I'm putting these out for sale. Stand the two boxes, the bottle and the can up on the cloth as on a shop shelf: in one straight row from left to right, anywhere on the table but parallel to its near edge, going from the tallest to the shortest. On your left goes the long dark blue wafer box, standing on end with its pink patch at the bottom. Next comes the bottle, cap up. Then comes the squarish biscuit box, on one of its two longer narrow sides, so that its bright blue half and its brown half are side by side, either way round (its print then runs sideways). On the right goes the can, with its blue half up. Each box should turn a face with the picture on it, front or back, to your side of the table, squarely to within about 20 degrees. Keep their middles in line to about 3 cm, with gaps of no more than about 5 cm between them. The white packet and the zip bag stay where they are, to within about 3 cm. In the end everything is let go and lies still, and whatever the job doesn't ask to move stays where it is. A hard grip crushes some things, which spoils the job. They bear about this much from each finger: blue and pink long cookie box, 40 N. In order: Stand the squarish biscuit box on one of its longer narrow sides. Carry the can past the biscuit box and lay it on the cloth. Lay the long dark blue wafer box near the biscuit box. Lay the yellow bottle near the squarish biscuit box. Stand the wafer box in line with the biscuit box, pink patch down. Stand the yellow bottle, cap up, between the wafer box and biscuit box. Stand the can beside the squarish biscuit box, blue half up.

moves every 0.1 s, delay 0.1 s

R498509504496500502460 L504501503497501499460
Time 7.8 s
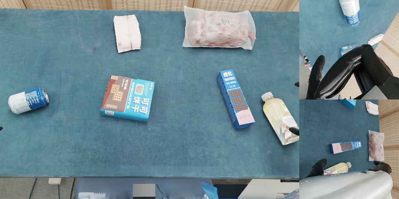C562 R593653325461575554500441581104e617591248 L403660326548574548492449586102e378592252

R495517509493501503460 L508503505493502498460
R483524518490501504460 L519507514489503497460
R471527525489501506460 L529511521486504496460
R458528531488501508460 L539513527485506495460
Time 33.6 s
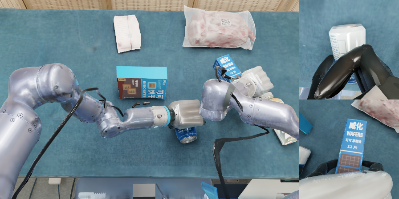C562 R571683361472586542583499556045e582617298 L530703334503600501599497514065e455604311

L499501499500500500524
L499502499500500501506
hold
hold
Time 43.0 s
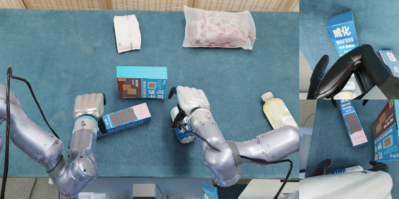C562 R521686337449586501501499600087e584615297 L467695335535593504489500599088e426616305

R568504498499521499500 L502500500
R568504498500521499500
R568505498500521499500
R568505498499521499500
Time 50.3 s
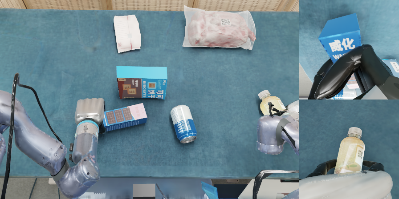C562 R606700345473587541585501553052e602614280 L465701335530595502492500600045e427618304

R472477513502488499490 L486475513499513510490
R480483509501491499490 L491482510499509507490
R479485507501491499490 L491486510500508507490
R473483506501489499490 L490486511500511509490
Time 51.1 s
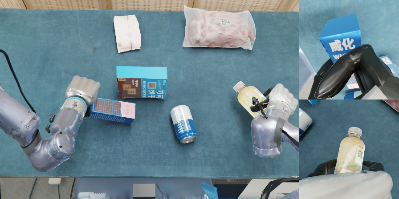C562 R585690348463587532567501574052e603608284 L456688342505600494521505598045e421595311

R476488504502491499490 L493489509501509507490
R472488502501489499490 L492488510502511510490
R474489504502491500490 L494490510502509507490
R475489503502491500490 L495491509502509507490
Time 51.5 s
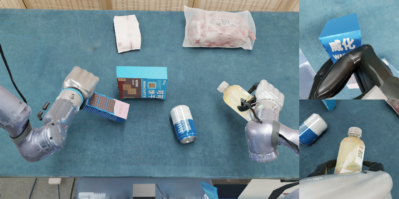C562 R574687348458587527556501583052e602606286 L452684346493600496534507594045e421587311

R470489501501489500490 L492489510502511509490
R474490502502490500490 L495490508502509507490
R475490502502491500490 L495491508503509507490
R469490500501489500490 L494491509504511509490
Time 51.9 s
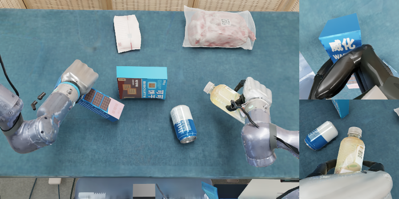C562 R564684347455587521544501590052e600606288 L449681349482598500545509589045e421582311

R473491501502491500490 L494492508503509507490
R473492500502491500490 L495493508503509506490
R469492499501489500490 L493492509504511508490
R472492501502490501490 L494493508504508507490
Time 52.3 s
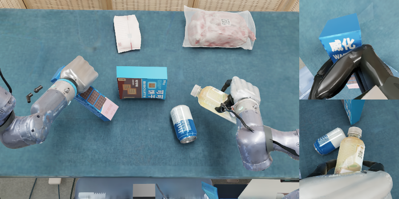C562 R553682345453587515532501595052e598606291 L447678352471596507556511582045e420578311

R473492500502491501490 L495493507504508507490
R468493498501489500490 L495492508505511508490
R472493499501491500490 L495494507504509506490
R472493499501491500490 L494495507505509506490
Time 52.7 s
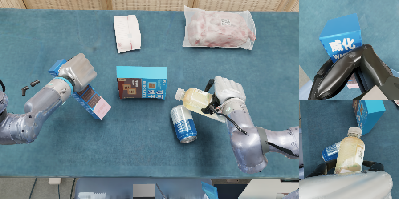C562 R541681343451587508518501598052e595605294 L445675355463591517566513574045e420576310

R468493498502489500490 L493495507506511508490
R472494499502491501490 L493496506505508506490
R472495498501490501490 L494495506506508505490
R467495498501488500490 L493495507507511507490
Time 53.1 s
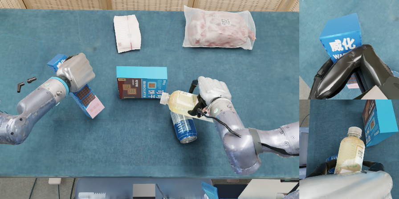C562 R531680341451587502505501600052e591606297 L442674357458586529574514566045e418576310

R472495499501491501490 L494497505505508505490
R473496499501491501490 L494497505506508505490
R468497499501489500490 L494496506508511506490
R471496498501491501490 L494498504506508505490
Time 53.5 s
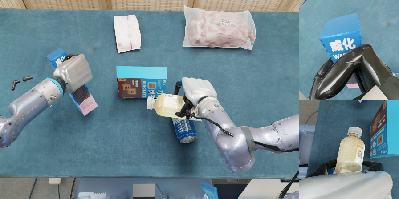C562 R520679339451587495491501600052e587605300 L440672360456579542582515556045e416578309

R472497498501491501490 L495498503506508505490
R468499499502489501490 L496497504508511505490
R471498498502491501490 L495499503506508504490
R473500499501491500490 L495500503506508504490
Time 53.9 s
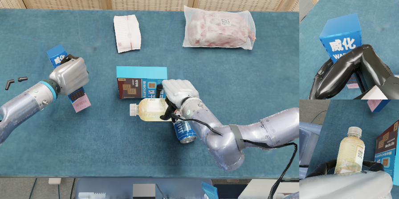C562 R508680337451587488477501597052e581605303 L438671361457572555587517546045e414581308

R468503499501490500490 L497499504509511504490
R472501499501491501490 L496500503507508503490
R472503499501491501490 L496503502507508503490
R469506502502490501490 L498504503509512504490
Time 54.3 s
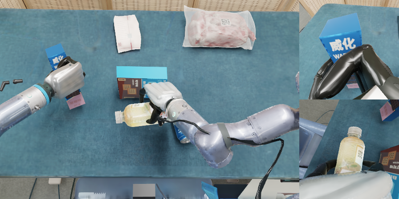C562 R498682335454587481465502594052e576606306 L437671362461563567591518536045e411585307

R473504500502492501490 L497506501506509503490
R475508501501492501490 L497506501507508502490
R472513503501490501490 L498507502510511502490
R476510502501492501490 L498507500507509502490
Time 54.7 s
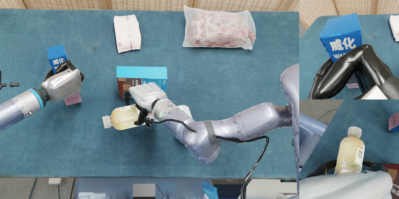C562 R487687334456587476454501589052e570608307 L436674363469553579595518525045e409593305

R482511503501497500490 L500506499506508502490
R484514506 L501504500507508501490
R484513505501499501490 L499506500506507501490
R487510505 L500504500505506500490
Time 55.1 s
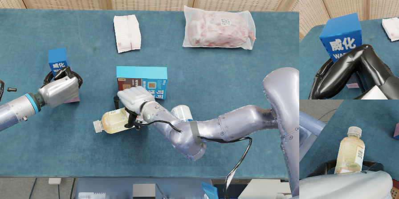C562 R480693335457586474450501587052e565612307 L435676363477545586597519516045e407601302

R492508506 L501502500504505500490
R494506505 L502501500503504500490
R495504505 L502500500503503500490
R495504504 L502500500503503500490
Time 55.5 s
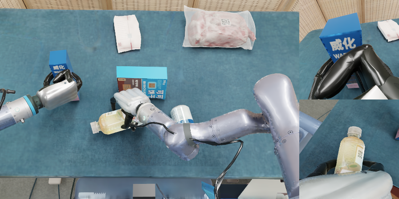C562 R478698336457586474450501586052e562615306 L435677364482540590598519510045e407607300

R495503504 L502501500502502500490
R496503504 L502500500502502500490
R496503505 L502500500502503500490
R496501504
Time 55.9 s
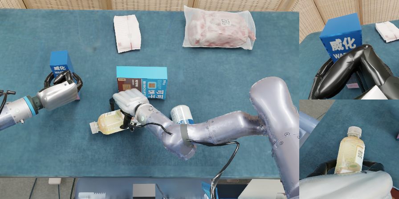C562 R477700337457586474450501586052e560617305 L435677364485537592598520508045e407609299

R497499502
R497497502
R498497502
R498497502
R498497502
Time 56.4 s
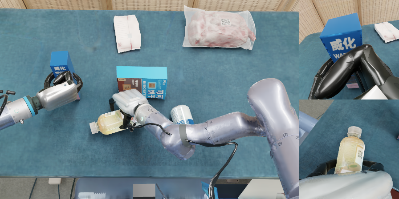C562 R476701337457586474450501586052e560618305 L436678364486537592598520507045e407610299

R498497502
R499498501
R499498501
hold
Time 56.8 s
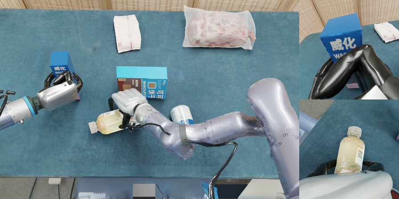C562 R476701337457586475449500586052e560618305 L436677364486537592598520507045e407610299

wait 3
R501503500 L500503500
R501506500 L500506500
R500506500 L500505499
R500507498 L500505500
R500508498 L499507500
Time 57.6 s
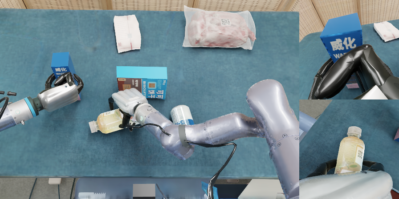C562 R476701338456586475450499586052e559618304 L436679364487536592598519506045e407612298

R501507498 L499505500
R500500500 L500500500
R500500500 L500500500500500500490
hold
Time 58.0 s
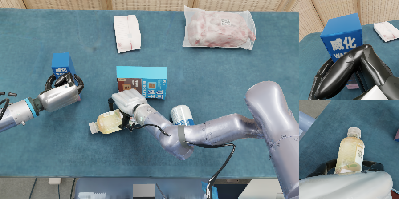C562 R475702338456586475449499586052e559619304 L436679364487536592598519506045e407613297

hold
hold
hold
R500503497
R500505495
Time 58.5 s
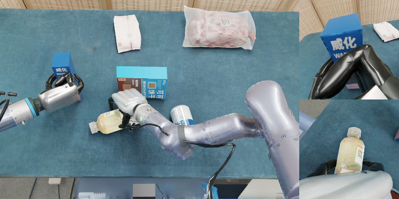C562 R475702338456586475449499586052e559619304 L436679364487536593598519506045e407613297

R501505496
R502506498
R502509498
R500500500500500500490
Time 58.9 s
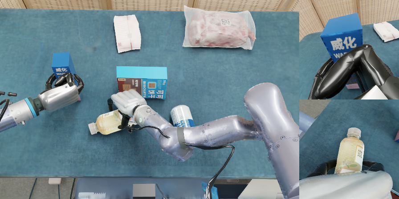C562 R475703338456586476449498586052e559620303 L436679364487536593598519506045e407613297

R500500500
R501501499
hold
hold
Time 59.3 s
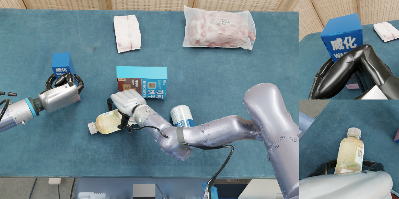C562 R474703338456586476449498586052e559620303 L436679364487536593598519506045e407613297

R501501499500500500540 L500500500500500500540
R501501499500500500540 L500500500500500500540
R501501499500500500535 L500500500500500500540
R501501499500500500515 L500499500500500500523
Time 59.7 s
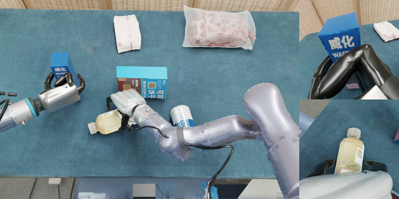C562 R474703338456586476449498586079e559620303 L436680364487536592598519506073e407613297

R501501500500500500508 L500499500500500500512
R501501500500500500505 L501499500500500500506
hold
hold
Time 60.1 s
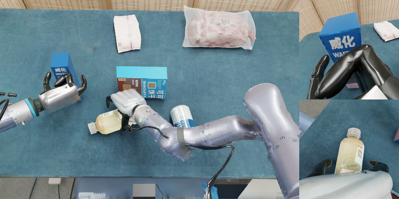C562 R474703338455586476449498586087e559620303 L436680363487536592598519506088e407612297

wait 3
R501494498 L501494490500496500500
R502487496500498500500 L501489481500492500500
R505475495500495500500 L504488475493487498500
R507467496500493500500 L506487473487483496500
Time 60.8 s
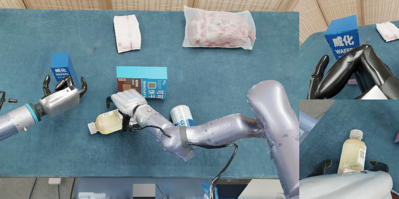C562 R476700337456586474447499585087e561617305 L437677358479536591597520514088e406607299

R512463499500488501500 L511490475483481494500
R517461501500484501500 L512494478482479493500
R523469506503484499500 L513498483481479492500
R524478506505483498500 L514501485481480491500
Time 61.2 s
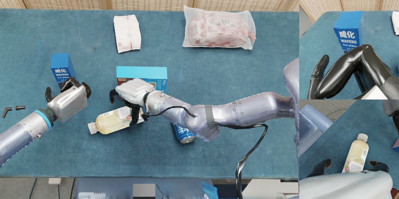C562 R482686337462587468433499574087e573603307 L440674349460557571591518537088e407595304

R525486504506483496500 L515503490483480489500
R526489507509485495500 L516507492483480488500
R525491505510485495500 L516509496484481487500
R526493504511486496500 L517510499486481486500
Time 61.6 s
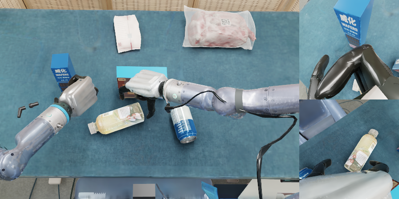C562 R493681338475591469417497556087e585598303 L446676345454579541580516558088e411591306

R526495503512487496500 L518509500487481485500
R526497501511487497500 L520509498488481484500
R525497499511487498500 L519506497489481483500
R527498499512488498500 L518505496490480483500
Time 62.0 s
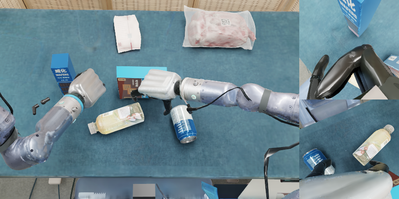C562 R504680339486597481407494537087e597607291 L452680345466593513563512577088e414590308

R526498496512488499500 L517504495492480482500
R526499495512488500500e504529464 L517503494493480481500
R526501494512489501500e501525467 L513504492494480482500
R527502493512489501500 L512504492495480482500
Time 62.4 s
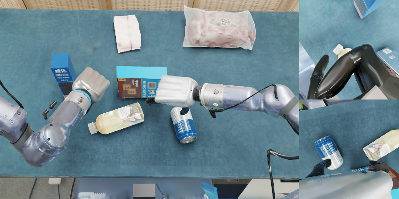C562 R515681337490599498402490517087e601620276 L459681343491600496541507591088e414594308

R527504490511489501500 L512507492497479481500
R526505490512489501500 L512509493498479481500
R524510490512489502500 L512513492500479482500
R522513490511489503500 L512515493501479483500
